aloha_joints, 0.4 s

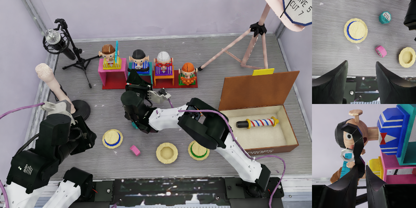R joints 60 136 88 46 71 95, 421 121 162, 98 -19 -1, -1 5 -100, 11. L joints -23 26 52 -68 -10 -34, 134 259 218, 72 -12 -68, 13 -94 30, 41. Camera -167 13 957, 49 3 -87, -2 -100 -4
[-0.400, 0.458, 0.910, -1.192, -0.169, -0.593, 0.48, 1.043, 2.381, 1.531, 0.810, 1.233, 1.652, 0.13]

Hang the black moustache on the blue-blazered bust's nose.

[-0.400, 0.458, 0.910, -1.191, -0.169, -0.593, 0.49, 1.033, 2.396, 1.544, 0.806, 1.230, 1.640, 0.00]
